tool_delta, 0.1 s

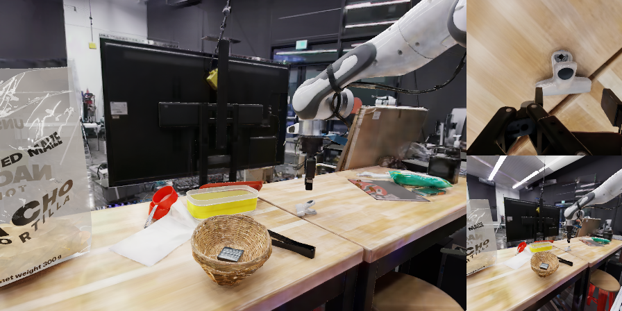R 262 248 859, 1 100 -5, -23 -4 -97, 64. Camera 345, 1 18 98, 100 -4 0

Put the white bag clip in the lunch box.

R504492510503499494501
